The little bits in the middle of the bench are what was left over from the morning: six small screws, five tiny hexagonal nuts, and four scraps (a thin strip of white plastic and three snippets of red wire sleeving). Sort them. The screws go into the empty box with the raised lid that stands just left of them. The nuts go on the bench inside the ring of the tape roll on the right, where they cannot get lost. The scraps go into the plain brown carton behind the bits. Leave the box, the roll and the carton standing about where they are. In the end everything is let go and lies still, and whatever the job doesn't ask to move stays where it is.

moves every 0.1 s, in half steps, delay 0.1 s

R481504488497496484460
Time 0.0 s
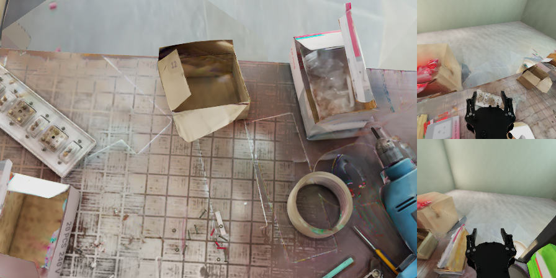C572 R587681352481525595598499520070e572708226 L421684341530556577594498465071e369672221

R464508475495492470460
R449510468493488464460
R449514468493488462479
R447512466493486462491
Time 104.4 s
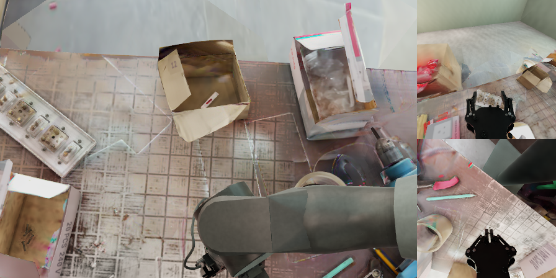C572 R506729278497600500412498453004e579628274 L421684341530556577594498465071e369672221

R438486507501514508497
R431484510501516510497
R425482510501516510497
R454490506501510506497
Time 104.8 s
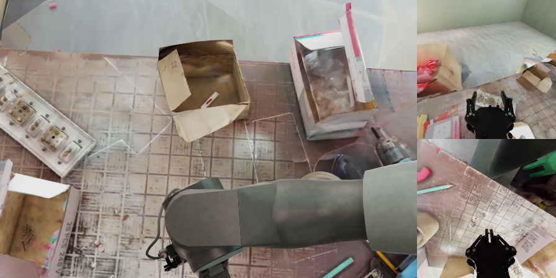C572 R492726280491600502407492463004e573629276 L421684341530556577594498465071e369672221

R454490506501508506497
R440488507499514508497e463496509
R424484508499516512497e455500510
R455488508501510506497
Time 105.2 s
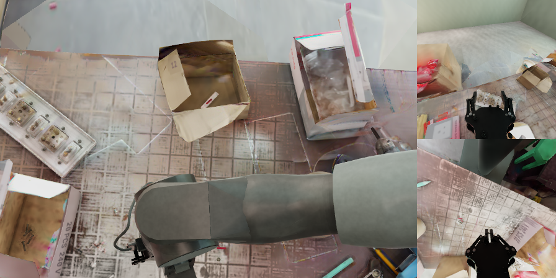C572 R481723281486599502405487472004e566629278 L421684341530556577594498465071e369672221

R454488506501510506497
R439486509499516510497
R428484508499516512497
R428484508499518512497
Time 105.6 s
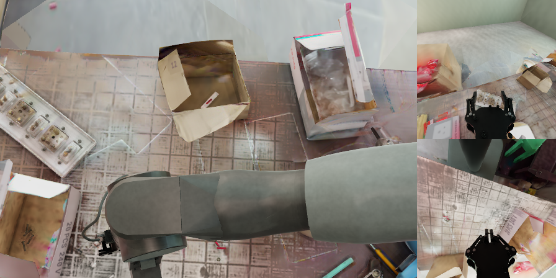C572 R469720283479598505403480483004e559630280 L421684341530556577594498465071e369672221

R426484506497520512497
R442488505497514510497
R442488507497516512497e476530504
R433488510495522514497e474536504
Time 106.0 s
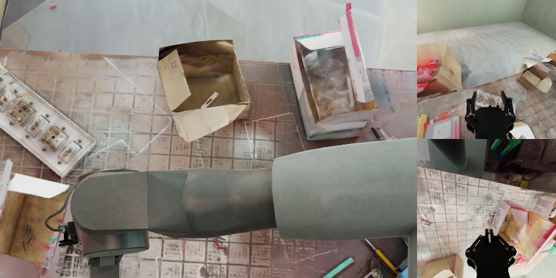C572 R458718285473596506404474494004e553633281 L421684341530556577594498465071e369672221

R430490506493524517497
R434490506493524517497
R442500505493522517497
R448510504493520515497
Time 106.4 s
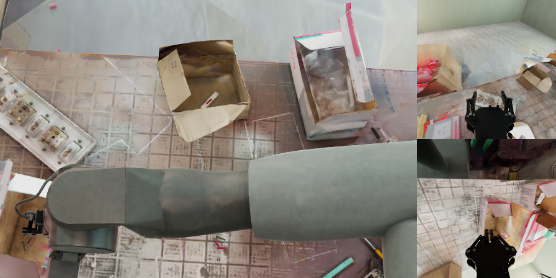C572 R445715287464593508408463511004e548639281 L421684341530556577594498465071e369672221

R464526503495510508497e482550498
R472534502e482548498
R478536500
R478532500
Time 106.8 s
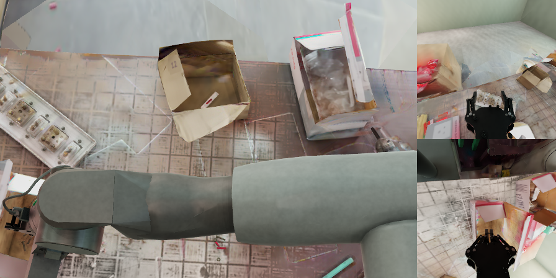C572 R438720288459591508411459518004e545646281 L421684341530556577594498465071e369672221

R480528502
R484526501
R490516503e490532495
R492514503e494534495
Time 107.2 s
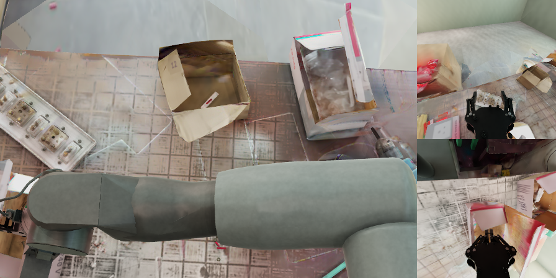C572 R435725289460591508411459518004e541650280 L421684341530556577594498465071e369672221

R488514497
R490514499
R494508501
R492508499e497546488
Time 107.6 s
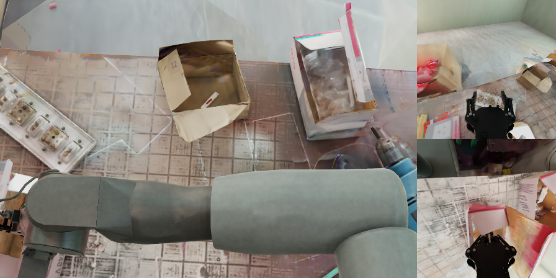C572 R433728289459591508411459518004e540657278 L421684341530556577594498465071e369672221

R490510501e496568480
R489514493
R491508493
R496502496
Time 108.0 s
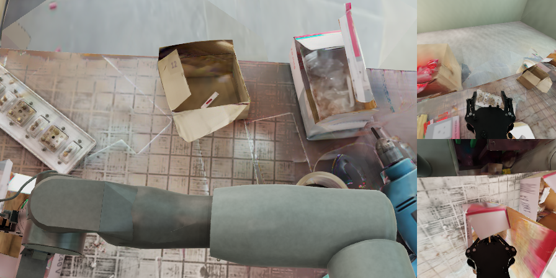C572 R432729289459591508411459518004e539665276 L421684341530556577594498465071e369672221

hold
hold
hold
hold
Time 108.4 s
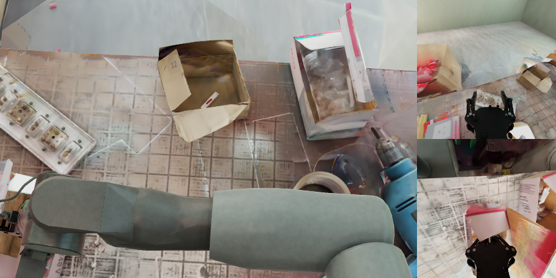C572 R432729289459591508411458518004e539667275 L421684341530556577594498465071e369672221

R500500500500500500514
R500498500500500500509
R510486499500500500506
R518474498
R522466498
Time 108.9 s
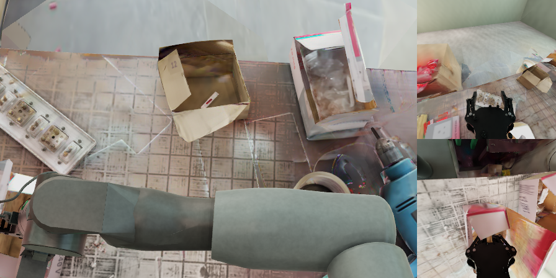C572 R433728288459591508411459518013e540666276 L421684341530556577594498465071e369672221

R524464498e523462516
R526458496e526452518
R530454501
R548466498502500496500
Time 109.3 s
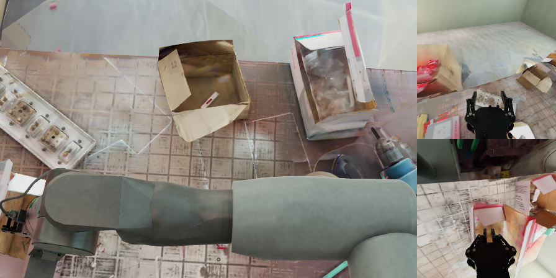C572 R437720287459591507411458518013e546660278 L421684341530556577594498465071e369672221

R564476493499500494500
R556486493e543454508
R556498495499500494500e543452508
R570512500503500490500
